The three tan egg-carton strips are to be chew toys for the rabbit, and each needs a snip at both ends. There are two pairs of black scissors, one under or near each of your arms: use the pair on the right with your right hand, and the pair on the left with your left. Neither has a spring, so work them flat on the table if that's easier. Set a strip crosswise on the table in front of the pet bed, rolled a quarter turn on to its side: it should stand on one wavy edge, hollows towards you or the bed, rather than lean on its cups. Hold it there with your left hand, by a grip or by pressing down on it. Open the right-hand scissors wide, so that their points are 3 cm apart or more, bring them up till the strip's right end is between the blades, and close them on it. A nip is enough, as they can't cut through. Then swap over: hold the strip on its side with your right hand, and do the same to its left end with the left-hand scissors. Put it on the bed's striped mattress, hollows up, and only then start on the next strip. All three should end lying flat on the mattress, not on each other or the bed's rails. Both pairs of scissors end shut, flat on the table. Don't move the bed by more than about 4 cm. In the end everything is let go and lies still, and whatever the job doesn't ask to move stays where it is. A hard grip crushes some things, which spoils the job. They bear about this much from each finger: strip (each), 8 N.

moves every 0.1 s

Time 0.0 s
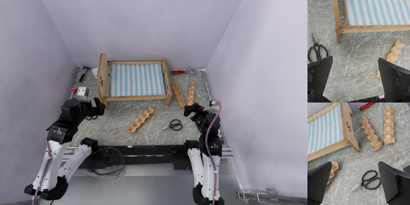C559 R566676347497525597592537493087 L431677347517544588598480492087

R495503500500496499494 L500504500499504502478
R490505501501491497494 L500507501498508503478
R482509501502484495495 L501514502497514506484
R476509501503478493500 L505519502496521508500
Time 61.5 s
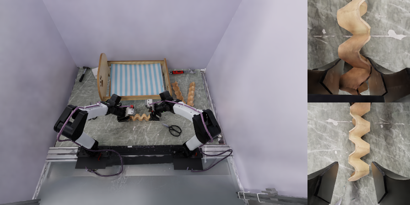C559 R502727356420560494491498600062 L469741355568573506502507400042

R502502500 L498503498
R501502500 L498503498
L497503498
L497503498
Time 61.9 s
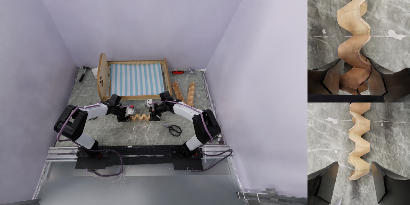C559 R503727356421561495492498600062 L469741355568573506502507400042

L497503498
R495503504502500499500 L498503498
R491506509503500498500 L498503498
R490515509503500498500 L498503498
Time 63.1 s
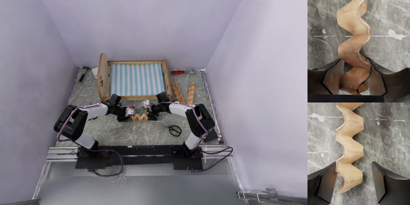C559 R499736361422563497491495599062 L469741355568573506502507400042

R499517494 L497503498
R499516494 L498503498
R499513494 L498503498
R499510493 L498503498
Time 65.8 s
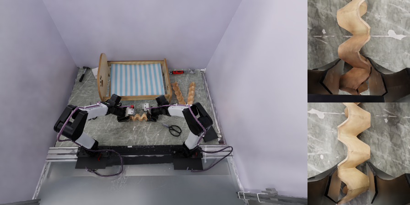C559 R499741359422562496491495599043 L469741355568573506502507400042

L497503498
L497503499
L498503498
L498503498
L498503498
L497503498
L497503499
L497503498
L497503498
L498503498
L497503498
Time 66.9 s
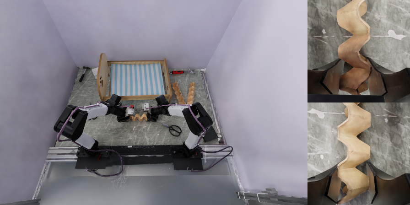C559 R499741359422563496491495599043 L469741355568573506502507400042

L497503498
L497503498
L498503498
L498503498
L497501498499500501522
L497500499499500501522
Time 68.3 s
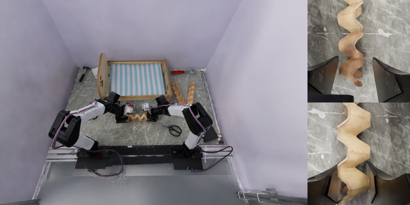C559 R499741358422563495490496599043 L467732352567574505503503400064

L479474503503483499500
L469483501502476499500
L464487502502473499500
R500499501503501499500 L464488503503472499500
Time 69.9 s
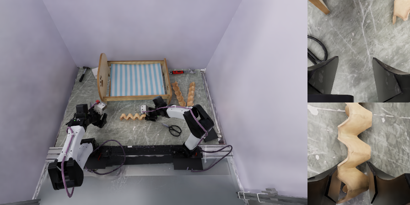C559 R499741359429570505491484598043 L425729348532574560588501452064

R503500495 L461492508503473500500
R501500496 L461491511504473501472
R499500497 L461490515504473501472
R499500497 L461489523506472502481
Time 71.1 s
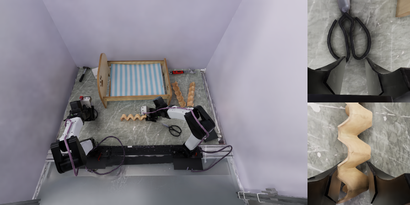C559 R499741359429570506490482598043 L404736356496580560599497510037

L483468537513493506500
L484469536513493506500
L484469535513493506500
L485469534513494506500
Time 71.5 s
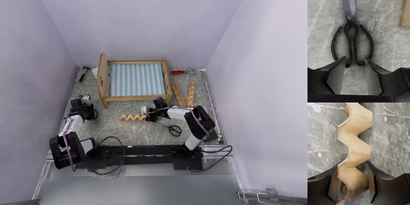C559 R499741358429570505489482598043 L402736359493580560599498515037

L486469533513495506500
L487468531513496505500
L488468529513497505500
L489468528512498505500
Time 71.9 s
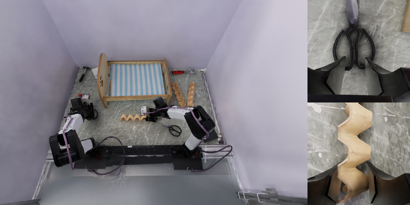C559 R499741358429570505489482598043 L401736361491579560598498517037

L489469527512498505500
L490469526512498505500
L490470525512498505500
L491472523511498505500
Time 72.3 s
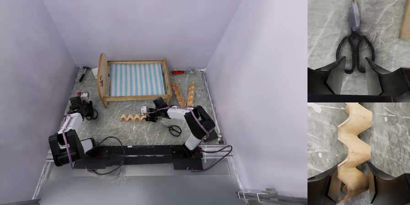C559 R499741358429570505489482598043 L399732365489576564598499518037

L494480516508499504500
L498489507505500502500
L499497501
hold
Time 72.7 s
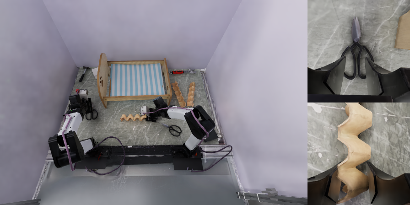C559 R499741358429570505489482598042 L398728368487571569598500519037

L501503498
L501504497
L500504497
L500504497
L500504497
L500504497
L500504497
L500504497
L501504497
L501503498
L501503498
L500502498
L500502498
L501502499
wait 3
L501508495
L503515491499499500500
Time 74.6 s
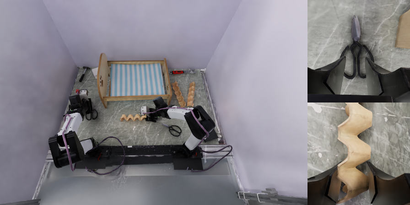C559 R499741358429570505489482598042 L399730367487572568598500519037

L503520492
L500516499
L497509507504499502500
L496503510505499502500
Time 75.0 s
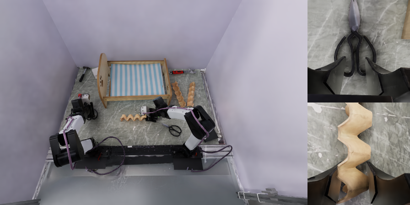C559 R499741358429570505489482598042 L400737363488575565598500519037

L497503509504499502500
L497502508504500502500
L497503508504500502500
L498505506503500501500
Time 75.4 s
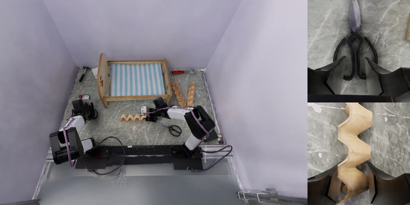C559 R499741358429570505489482598042 L400740364487574566598500519037

L498505506503499501500
L498503507503499501500
L497500507504499502500
L498499505503500501500
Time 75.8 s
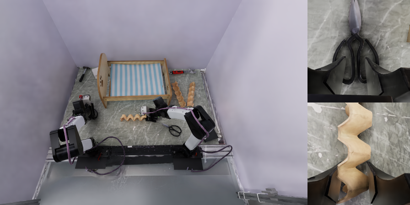C559 R499741358429570505489482598042 L399741365487573567598500519037

L499499503
L499499502
L499499502
L499499502
L499499502
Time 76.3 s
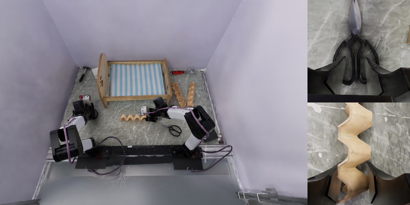C559 R499741358429570505489482598042 L399741365486572568598500519037

hold
hold
L500501501
L500503501
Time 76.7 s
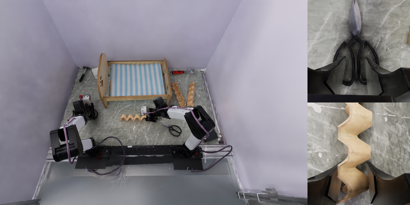C559 R499741358429570505489482598042 L399741366486572568598501519037

L500505500
L500506499
L501506497
L502506496
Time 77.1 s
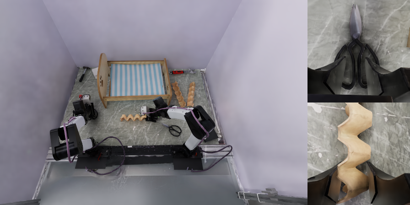C559 R499741358429570505489482598042 L399741367486570570598501519037

L502507495497500499500
L502507494497500499500
L502506494497500499500
L502506494496500499500
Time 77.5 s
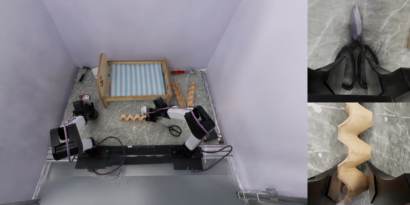C559 R499741358429570505489482598042 L399741367486570570598501519037

L502506494496500499500
L502506494496500499500
L502506494496500499500
L502506494496500499500
L502506494497500499500
L502506494497500499500
L502506494497500499500
L502504494497500499500
L502502494497500499500
L502500494497500499500
L502499494497500499500
L502498494497500499500
L502499495497500499500
L502499497498500499494
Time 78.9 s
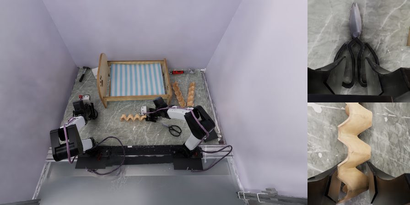C559 R499741358429570505489482598042 L399741366486570570598501519037

L501498497498500500494
L501498498498500500488
L501498498498500500488
L501498500499500500488
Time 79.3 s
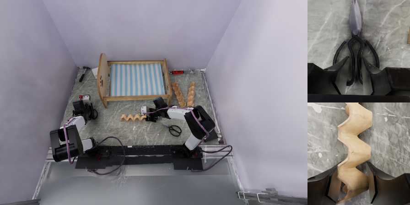C559 R499741358429570505489482598042 L399741365486572568598501519022

L500498501500500500488
L500498502501500500489
L499498502501500501491
L498498503
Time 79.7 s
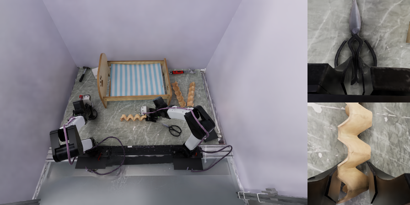C559 R499741358429570505489482598042 L400741365487573567598500519010

L498498503
L498498503
L498498503
L499489502
L499480501
L500480495502503500500
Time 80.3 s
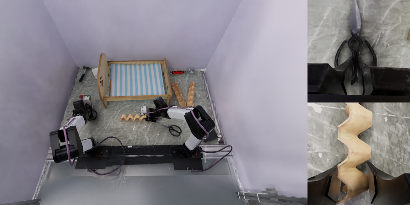C559 R499741358429570505489482598042 L400741363486575564598501520010

L501480495504505500500
L501481499507506501500
L501484502508507501500
L503486503508508500500
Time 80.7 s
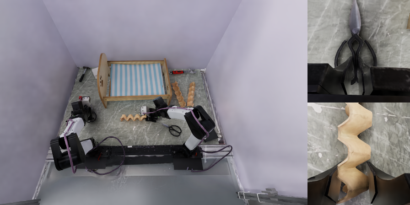C559 R499741358429570505489482598042 L400738359487577563599502517010

L503489502508508500500
L504490501508508500500
L504491501508508500500
L503491504508507500500
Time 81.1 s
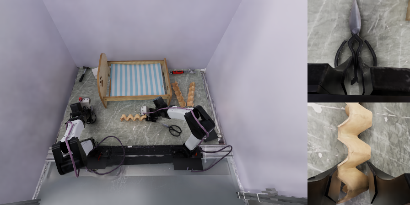C559 R499741358429570505489482598042 L401738356490577564599502513010

L502491508508506500500
L502491510508505500500
L502491511508504500500
L501490511508503500500
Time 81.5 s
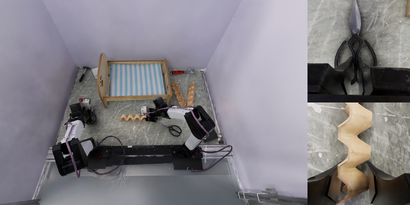C559 R499741358429570505489482598042 L401738355491577563599502512010

L501490512508503500500
L500490512508503500500
L499491511508502500500
L498493509506501501500
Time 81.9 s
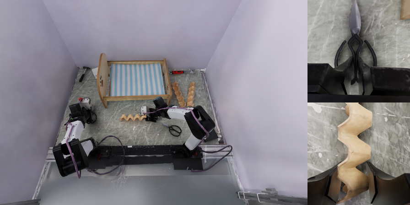C559 R499741358429570505489482598042 L402737356494575566600500509010

L498495507504501501500
L498496505
L499498502
hold
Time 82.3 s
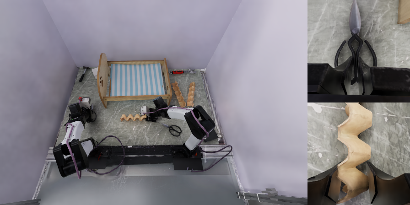C559 R499741358429570505489482598042 L401736358494572569600501508010

hold
hold
L503501485500505500500
L507501471500512500500
L510502464499514500500
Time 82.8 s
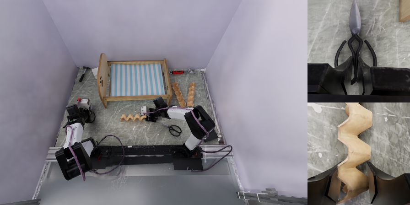C559 R499741358429570505489482598042 L400734355494569572600503506010

L521507458496522499500
L530513456494528497500
L535516457492531496500
L539516459493534495500
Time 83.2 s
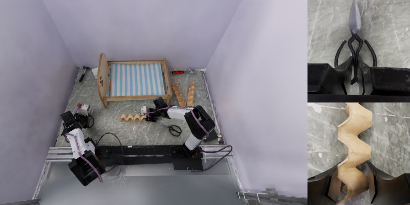C559 R499741358429570505489482598042 L402733345505569572599507487010

L544513466494536494500
L544509471495536494500
L542505476497535494500
L540500480498534495500
